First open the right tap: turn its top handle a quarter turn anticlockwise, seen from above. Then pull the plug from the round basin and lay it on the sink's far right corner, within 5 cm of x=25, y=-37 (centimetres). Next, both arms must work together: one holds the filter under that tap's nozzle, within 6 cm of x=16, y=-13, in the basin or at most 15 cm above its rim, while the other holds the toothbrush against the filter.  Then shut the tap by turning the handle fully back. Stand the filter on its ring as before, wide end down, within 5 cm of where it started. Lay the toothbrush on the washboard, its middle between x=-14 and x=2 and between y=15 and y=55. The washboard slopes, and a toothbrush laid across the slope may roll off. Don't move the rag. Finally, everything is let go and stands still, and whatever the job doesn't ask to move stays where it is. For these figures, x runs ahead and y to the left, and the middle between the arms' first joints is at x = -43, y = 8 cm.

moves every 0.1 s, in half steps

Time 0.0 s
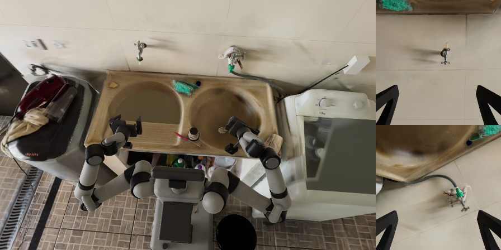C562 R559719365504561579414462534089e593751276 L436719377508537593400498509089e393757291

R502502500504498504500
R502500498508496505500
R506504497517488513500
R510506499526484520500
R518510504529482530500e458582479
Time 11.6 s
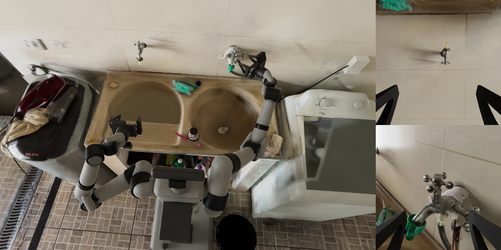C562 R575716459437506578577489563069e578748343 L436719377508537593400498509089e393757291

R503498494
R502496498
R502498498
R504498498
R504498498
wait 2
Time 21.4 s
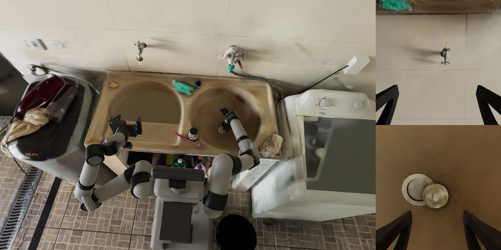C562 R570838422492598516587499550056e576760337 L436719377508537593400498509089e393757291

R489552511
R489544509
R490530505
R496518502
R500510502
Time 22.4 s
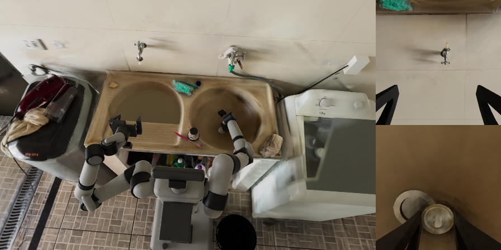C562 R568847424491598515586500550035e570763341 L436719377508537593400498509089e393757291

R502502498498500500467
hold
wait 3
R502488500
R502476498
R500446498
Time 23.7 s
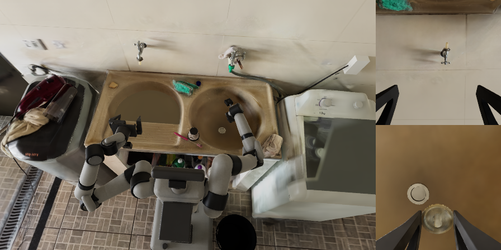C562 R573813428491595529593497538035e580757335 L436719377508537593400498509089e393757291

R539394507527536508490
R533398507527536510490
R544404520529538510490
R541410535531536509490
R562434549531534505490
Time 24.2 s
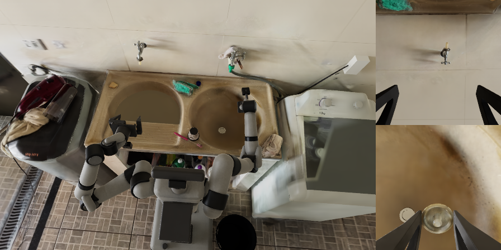C562 R588787434500583556600497504035e578765334 L436719377508537593400498509089e393757291

R579454561531530505490
R596482572526526502490
R599496574522522500490
R593502574520520498490
R595500574520520498490
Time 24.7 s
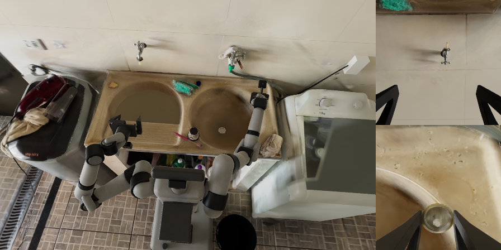C562 R613786451513570571598500482035e572760343 L436719377508537593400498509089e393757291

R563512555514512499490
R531520535508506499490
R508520523
R503520510
R501508506
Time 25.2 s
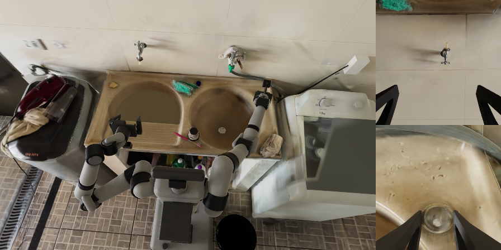C562 R620792457517566573597500477035e569751349 L436719377508537593400498509089e393757291

R501502506
R498498504502500500521
R498498502502500500521
R498498502502500502518
hold
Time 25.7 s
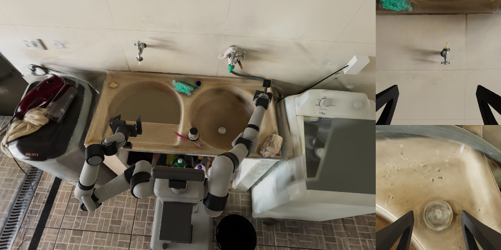C562 R620792458518566573597499477053e569750349 L436719377508537593400498509089e393757291

hold
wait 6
R498490496
R497482490
R494462476498500500508
R497448460498500498508 Le501508516
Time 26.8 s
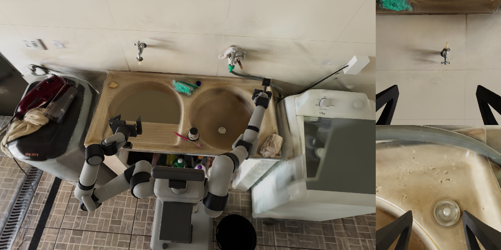C562 R617785456515565574598501479058e571755346 L436719377507537592400499509089e393757291

R477436444496492496511 L502504502500502498500e502514518
R456438429492484495507 L506504501500506496500
R421460422487468493508 L508516503495514490500
R395482421483456493505 L513526507493520485500
R383498418479452494506 L513532511490524481495
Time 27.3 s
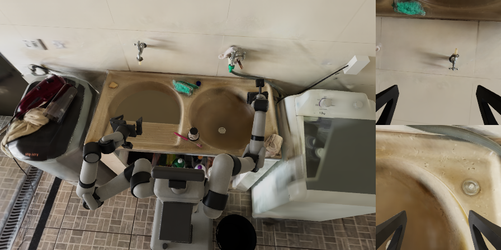C562 R598771440500570572600496503070e581762333 L438723378521540589402508520088e394761294

R386496415479452492500 L519536510490528481495
R389488417481452492506 L521538510488528481495
R385488417481450492505 L521538510488528481500
R385488417481450492507 L523538512488528481500
R385488417479452492505 L525536512488528479500e503514512
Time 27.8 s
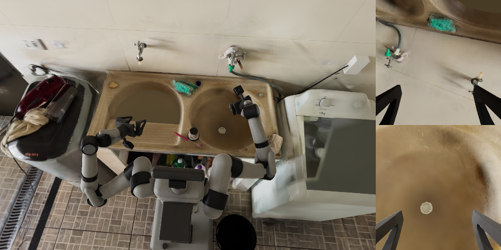C562 R568767420476579556588494547078e592753322 L443734381550543575414529541083e396768298

R387486417481452492506 L529536512486528481495e501508510
R387480419483452491500e527416488 L529544512482528481495
R389480419483452489506e522406494 L529542514482528481495
R393478423487452487505 L529534512486528481500
R393484421491448489500 L531534511486526481500
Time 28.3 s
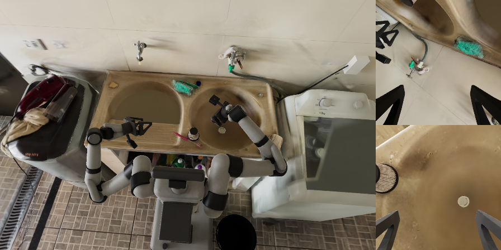C562 R541764402464588532563498577085e597737320 L451745384572543555431547554076e397771302

R390498415491446491500 L533534511484526479500e498502522
R411508423493454491500e494430501 L529530512484524481495e491492517
R426512432495460490500e490420497 L527530512485520485495
R456504460501474490500 L521520506489512491500
R476500480503484494500 L514506505496508494500
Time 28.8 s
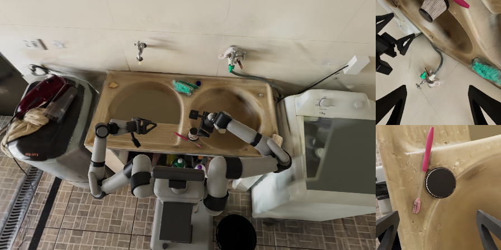C562 R518766383461592511528500596086e595721321 L458753385586537534450564558071e396771307

R489502491502492498500 L506500503
R497504490 L502498504e490488499
R501502494 L500494504e490486495
R499502494
R499504494 L502504500
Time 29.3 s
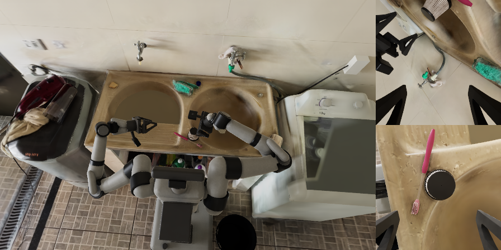C562 R517766383461592511526499597086e595720321 L458753386587536533451565559071e395770307

R499504494 L502502500
R499502494
hold
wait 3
R498512502
R495522506
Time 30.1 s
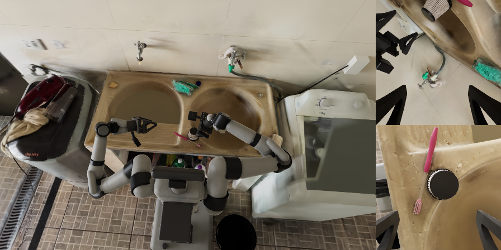C562 R517767382462592510525500597086e594720322 L458753386587536532451565558071e395770307

R487544515
R480562520e486520525
R478570522e484520525
R476556522
R476540522506500499494
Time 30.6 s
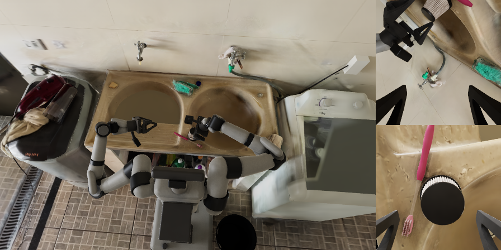C562 R512782385462592509525501597085e592726326 L458753386587536532451565558071e395770307

R479540512502500500494
R489528509502502500494
R493518511e493492507
R499510510502502500465e496484504
R501498512502502500466
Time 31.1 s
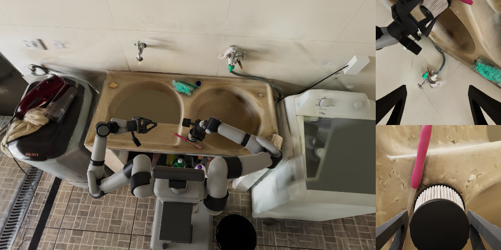C562 R510788384462592508524502597062e590728329 L458753386587536532451565558071e395770307

R499494512502502502480
R501496510502502502486
R501496510502502502486
R501498508502502500486
R501498506
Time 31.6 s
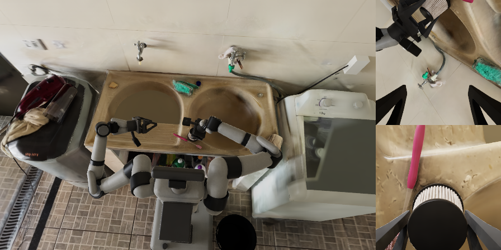C562 R510787385462592509525501597059e590728329 L458753386587536532451565558071e395770307

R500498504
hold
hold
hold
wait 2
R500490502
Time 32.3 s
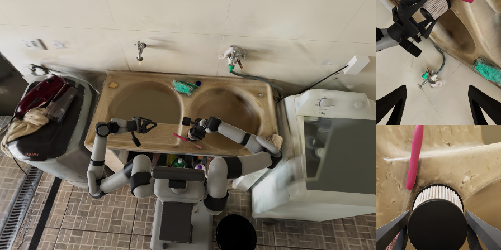C562 R510787386462592509525501597059e590727329 L458753386587536532451565558071e395770307

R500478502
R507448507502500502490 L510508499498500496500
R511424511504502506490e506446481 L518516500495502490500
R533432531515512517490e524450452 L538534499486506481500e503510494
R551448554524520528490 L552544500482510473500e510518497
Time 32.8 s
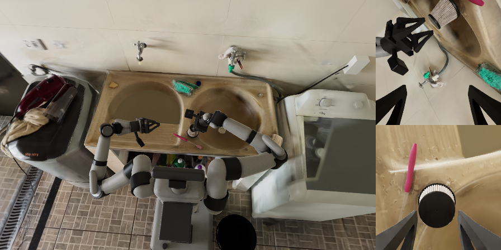C562 R513772392454586520531495595043e592720324 L464757387592529528460573555071e396772307

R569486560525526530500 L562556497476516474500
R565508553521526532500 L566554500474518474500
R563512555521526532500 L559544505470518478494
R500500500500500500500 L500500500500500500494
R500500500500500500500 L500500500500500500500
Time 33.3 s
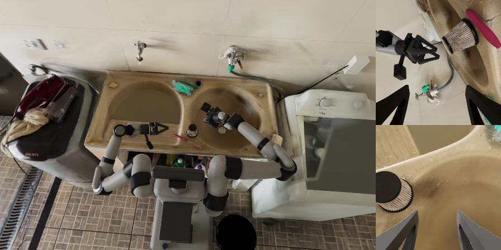C562 R524771403444573539547489588043e597719313 L475767386597519515477586545064e398774310

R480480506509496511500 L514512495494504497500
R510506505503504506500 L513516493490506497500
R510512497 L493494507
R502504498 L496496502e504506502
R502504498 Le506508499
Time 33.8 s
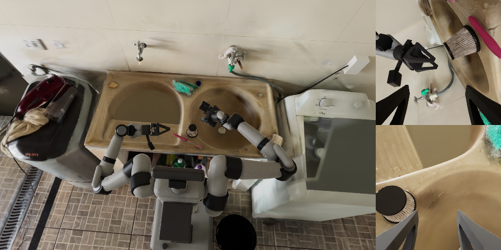C562 R522769404441569541547488588043e597720313 L477769385598517512479589541064e398774310

R502504498 L498498504
R502504496
R500504496
R500502498
hold
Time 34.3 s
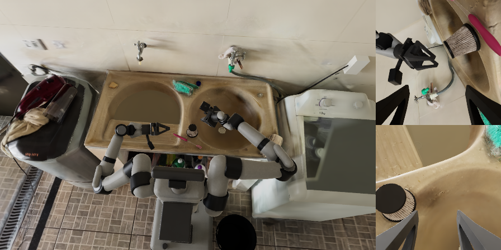C562 R523770404441570541547489587043e597719313 L476769385598518512479588542064e398774311

hold
hold
R495500492496496494507
R493500485491492489507
R485496467484486479521
R476492456478480472518
